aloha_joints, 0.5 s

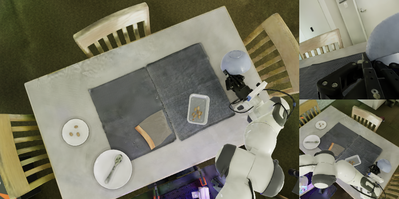R joints -42 61 -16 -91 119 91 53, 598 -448 88, 97 26 -1, 23 -89 -38, 5. Camera 451 32 1294, 13 -5 -99, -38 -93 0
[-0.736, 1.070, -0.275, -1.590, 2.071, 1.587, 0.928, 0.05]

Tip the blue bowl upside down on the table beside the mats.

[-0.744, 1.130, -0.263, -1.518, 2.077, 1.585, 0.946, 0.27]
